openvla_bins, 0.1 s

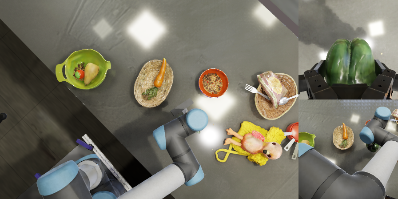R 162 100 1263, 0 11 99, 83 -55 6, 70. Camera 1367, 0 -12 -99

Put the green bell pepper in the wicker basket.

120 115 127 128 129 139 92
